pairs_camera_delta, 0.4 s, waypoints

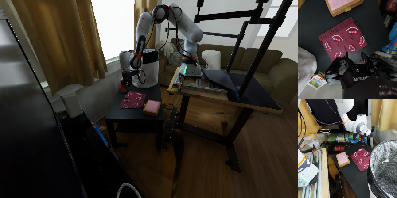R -220 -122 1189, 1 83 55, -60 44 -66, 56. Camera 744, 0 -83 -55

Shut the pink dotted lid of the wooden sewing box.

position x=-4 y=-4 z=+4 rotation rx=+0.5 ry=-1.4 rz=-0.4 grip=-1
